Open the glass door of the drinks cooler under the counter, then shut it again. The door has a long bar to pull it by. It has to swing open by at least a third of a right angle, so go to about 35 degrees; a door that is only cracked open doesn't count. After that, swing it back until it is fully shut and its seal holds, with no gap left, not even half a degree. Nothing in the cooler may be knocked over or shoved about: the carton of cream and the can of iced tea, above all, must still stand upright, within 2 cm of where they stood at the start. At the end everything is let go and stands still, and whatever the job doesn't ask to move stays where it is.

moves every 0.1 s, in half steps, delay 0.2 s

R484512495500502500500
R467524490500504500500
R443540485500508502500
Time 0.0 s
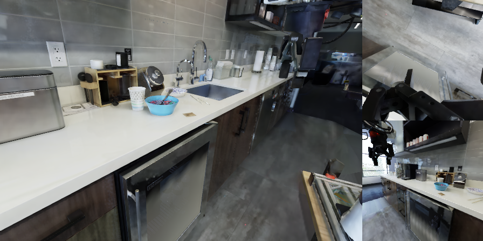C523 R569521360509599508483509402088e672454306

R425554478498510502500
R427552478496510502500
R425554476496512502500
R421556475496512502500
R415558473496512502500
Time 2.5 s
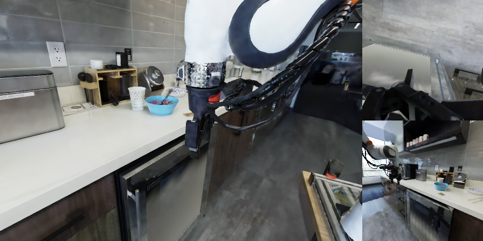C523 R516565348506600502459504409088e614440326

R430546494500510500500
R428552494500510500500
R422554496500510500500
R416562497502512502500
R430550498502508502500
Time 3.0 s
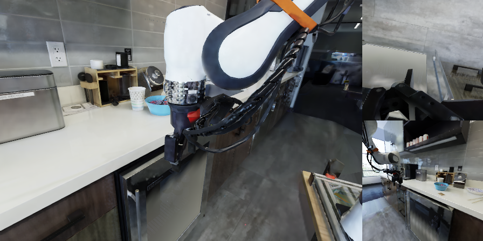C523 R506574346506600500454503411088e601444331

R428556500500510502500
R426558502500510502500
R418564503502512502500
R432552504502510502500
R431558508502510502500
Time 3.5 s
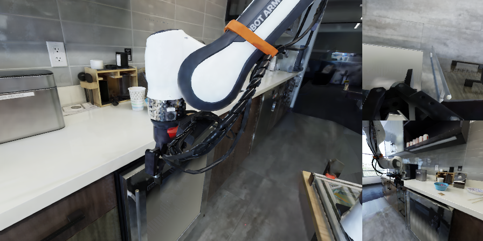C523 R496584345505600499449502414088e589450335

R429562512502510502500
R423570516502512502500
R437556514502508502500
R439558515502508500500
R443556517504508502500
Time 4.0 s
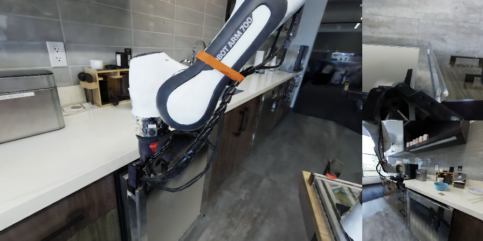C523 R487594346504600498445500417088e579457339

R443552519504510502500
R451542517504508502500
R457536516504506502500
R461530516504506502500
R465524516504506502500
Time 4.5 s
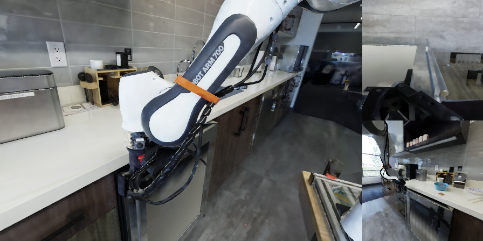C523 R479605348504600496441499419088e570466341

R469522514504504502500
R471520512506504500500
R475512511506504500500
R477512511506504500500
R477512511
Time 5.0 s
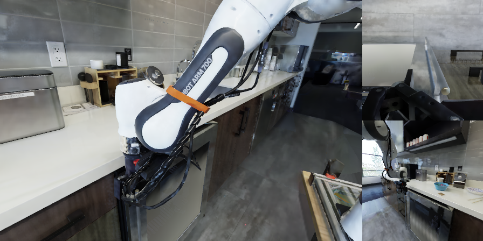C523 R476609349504600496440499420088e567471342

R479514513
R481512513
R483508511
R485504509
R487500509
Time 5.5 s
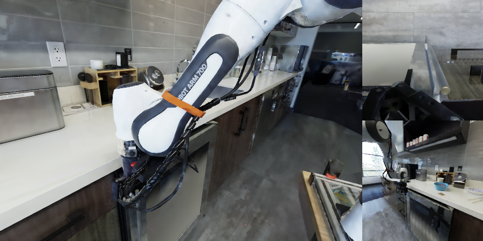C523 R475612350504600496439499421088e565473342

R488498507
R490498505
R494500504
hold
hold
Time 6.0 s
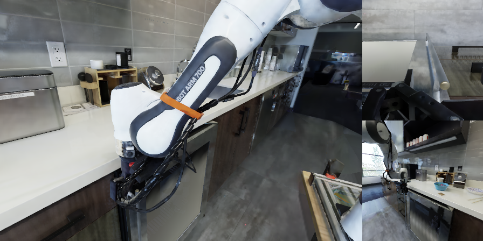C523 R473612351503600498438500421088e564474342

hold
hold
hold
hold
hold
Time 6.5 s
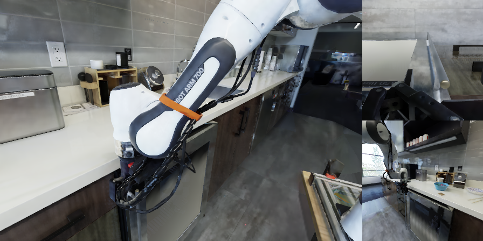C523 R473612351503600499438501421088e563474342

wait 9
R500500506498502500500
R499504512
R499504512498504502460
R497504510498502502460
R498504504498502502460
R496504500498502502460
R496504500498500502460
R496504500498500502460
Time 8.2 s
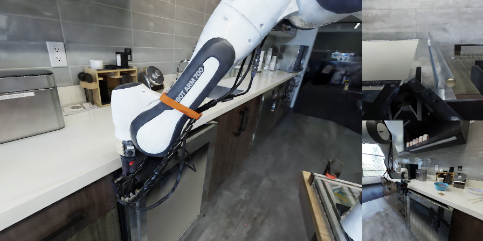C523 R473612353504600499437501422063e564474342

R496504500498500502460
R496502498498500502460
R496502498498500502469
R494502498498500502478
R498502502500500500487
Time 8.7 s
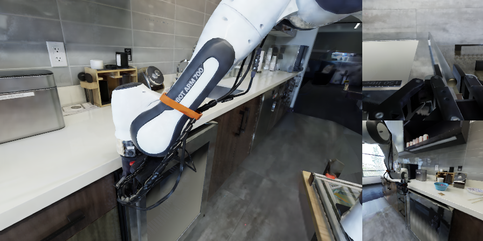C523 R473613353504600499437501422022e564474342

R498502502500500500487
R498502502500500500487
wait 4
R504502496
R510502493500498500490
R529502480500494500490
R546502469500488500490
R573502454500482500490
R598502437500478500490
R602502436500480498490
R620500429500478494490
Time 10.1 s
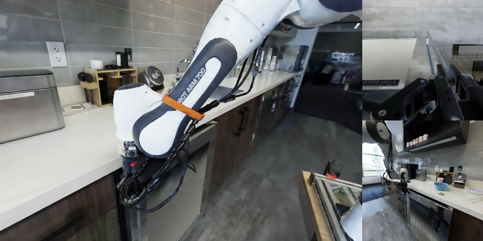C523 R474613352501600498439499421013e565473342

R630500427500476494490
R634500428500476494490
R638500430500476496490
R638500434500476496490
R636500440500476498490
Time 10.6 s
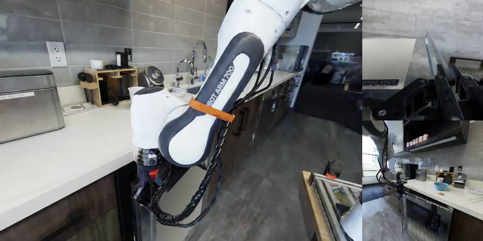C523 R487613344502600498449499414013e570466340

R607500454502482498490
R602500460502482498490
R602500462502480500490
R612500460502478500490
R596500467502482500490
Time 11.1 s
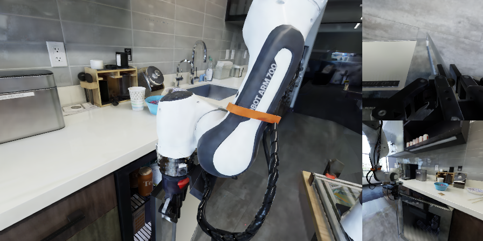C523 R503613336504600498458500409013e576459338

R606500468502480500490
R610500468502480500490
R622500467502476500490
R604500472502480500490
R610500474502480500490
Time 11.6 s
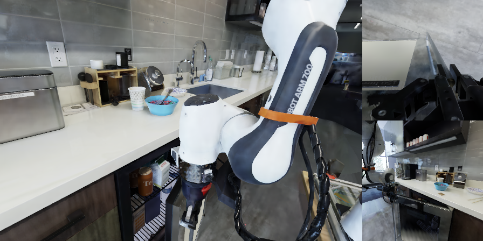C523 R517612332503600498468500405013e582455336

R614500476500478498490
R620500477500478498490
R627500479500476498490
R627500481502476498490
R617500485502478500490
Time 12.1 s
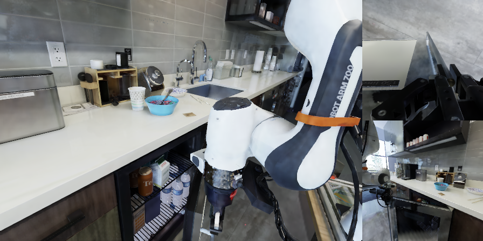C523 R531612328503600499477500403013e587451334

R607500488502482500490
R593500489500484498490
R581500493500488498490
R571500492500490498490
R560500493500490498490
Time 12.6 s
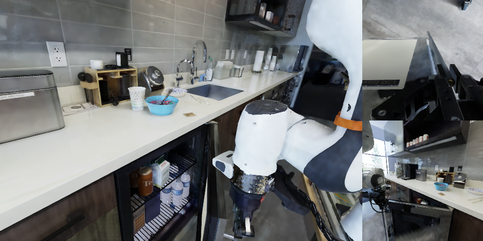C523 R544612327503600500487500401013e592448332

R556500495500492498490
R554500495500492498490
R554500495500492498490
R554500495500492498490
R552500495500492498490
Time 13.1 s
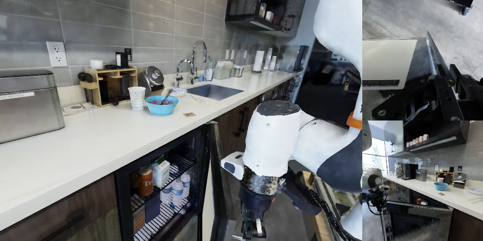C523 R550612326503600500491500400013e594447332

R544500497
R538500496
R534502496
R530500496
R530500496
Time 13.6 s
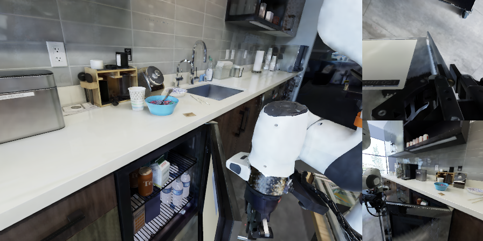C523 R553612326503600500493500400013e595446331

R530500496
R530500496
R528500496
R524500495
R522500495
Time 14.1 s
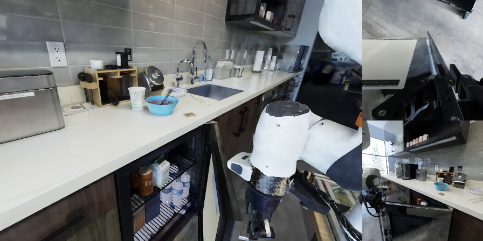C523 R554612326503600500494500400013e595446331

R522500495
R504500496500504498490
R488500497500506498490
R460500498500512498490
R434502498500516498490
R410502503500520500490
R396502504500522500490
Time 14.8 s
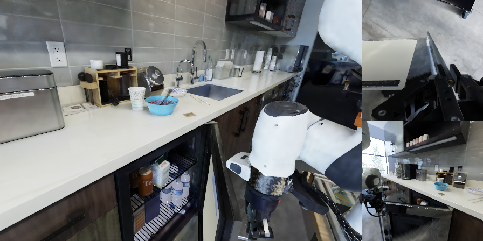C523 R552612326503600500492500400013e595447331

R406502505500520500490
R403502508500520498490
R403500512500520498490
R403500512498520498490
R399500516498522498490
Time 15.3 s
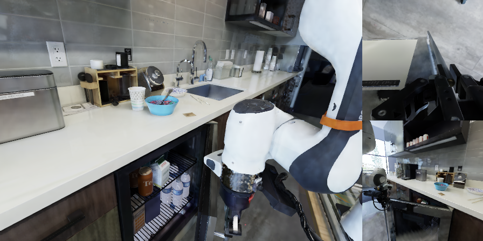C523 R538612327503600500482500402013e590449332

R397500520498522498490
R392500524500524498490
R419500517500518498490
R419500521500518498490
R419500523498518498490
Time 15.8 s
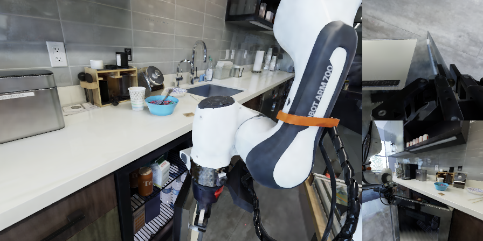C523 R521612330503600499471500404013e584453334

R408500529498520498490
R427500524498518498490
R422500528500518498490
R418500531500520498490
R412500535500520498490
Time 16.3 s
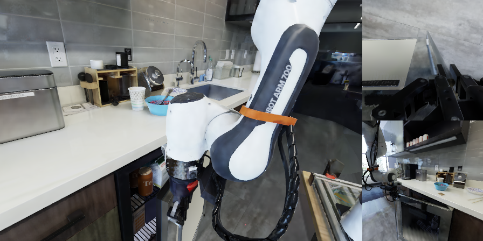C523 R506613335502600499460500408013e577458336

R405500543500522498490
R401500546500524498490
R409500545500522498490
R405500549500524498490
R409500549500522498490
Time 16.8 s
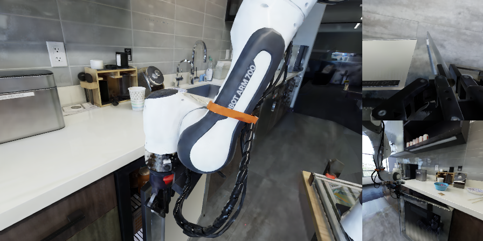C523 R493613341503600498451500413013e572463338

R425500542500518498490
R436500538500516498490
R446500533500514498490
R456500528500512498490
R465500522498512498490
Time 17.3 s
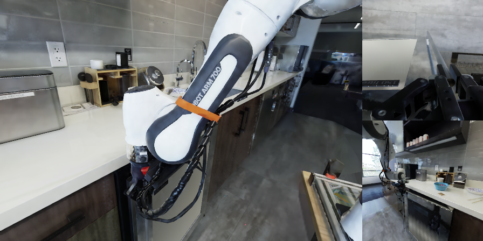C523 R480613348502600498443500418013e567470340

R473500516498510496490
R481500513498508496490
R488500507498506496490
R492500506498506496490
R490500507498506496490
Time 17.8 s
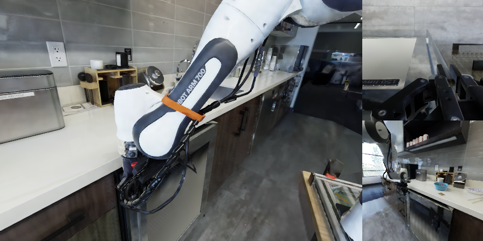C523 R473613352501600499439500421013e564474341

R485500511498508496490
R483500511498508498490
R483500511498508498490
R483500513500506500490
R483500513500506500490
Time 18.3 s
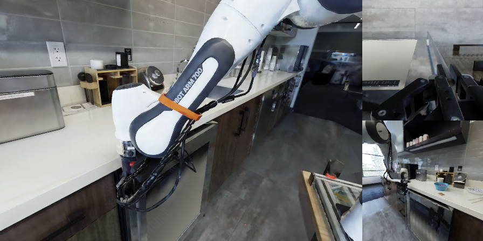C523 R473613352503600498438500421013e563474341

R483500513500506500490
R483500513500506500490
R483500513500506500490
R483500513500506500490
R483500513500506500490
R490500507500504500540
R496500502500502500540
R498496502500502500540
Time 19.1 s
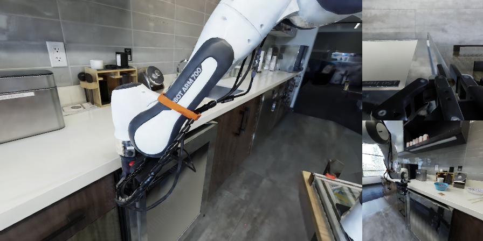C523 R473613352503600498438500422013e563474341

R498492498500502500540
R498468496500502502540
R500446492500502502540
R513408483500502502540
R530378470500502500532
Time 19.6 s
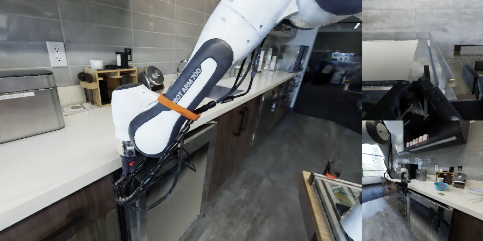C523 R473613353503600498438501422052e564474341

R557358451498502498523
R580350436498502498514
R573386444498504498506
R575408448
R571426452
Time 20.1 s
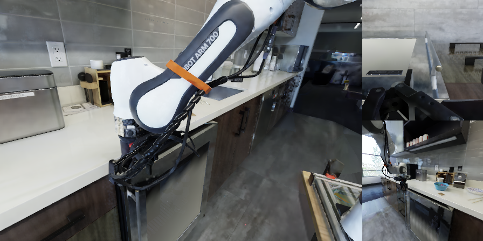C523 R475595349502600498438500421088e571464338

R556452463
R544466472
R531478480
R525484483
R521486483
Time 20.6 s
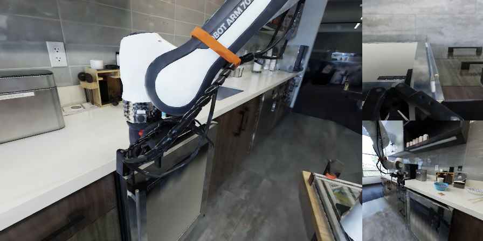C523 R482585345502600499438500421088e580455335

R519486483
R515486485
R511486489
R506492494
R502496498
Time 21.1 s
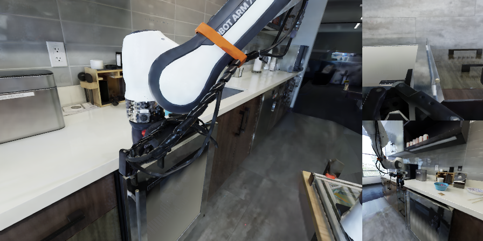C523 R484584343502600498437500422088e582454334

hold
R498504502
R498504502
R496504502
R496504502
R496504502
R496504502
R496504502
R496504502
R496504502
R496504502
R496502502
R494500502
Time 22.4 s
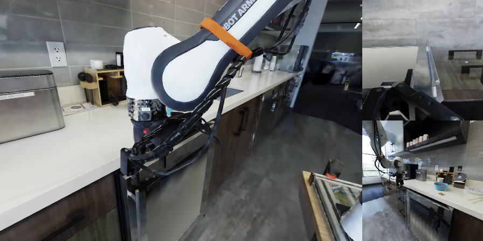C523 R485583342503600498437500423088e583453334

R494500502
R494498502
R494500502
R496500502
hold
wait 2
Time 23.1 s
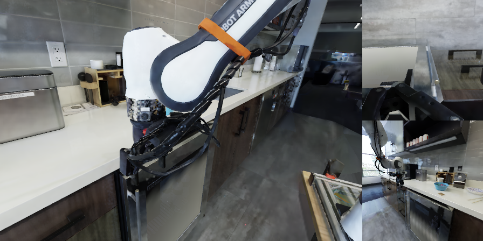C523 R485583342503600498437500423088e583454334

hold
hold
hold
hold
hold
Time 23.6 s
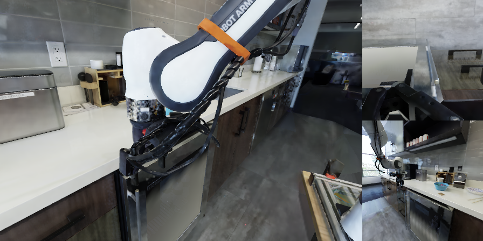C523 R484583342503600498437500423088e583454334

hold
hold
hold
hold
hold
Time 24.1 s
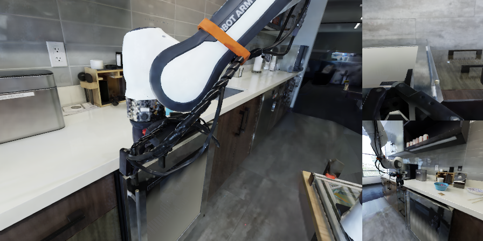C523 R484583343503600498437500423088e583454334

hold
hold
hold
hold
hold
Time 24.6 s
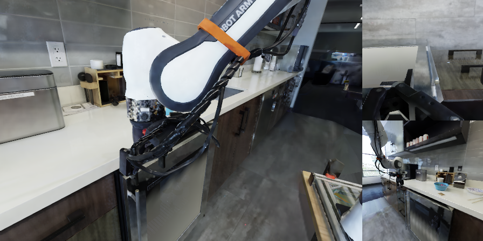C523 R484583343503600498437500423088e583454334

done
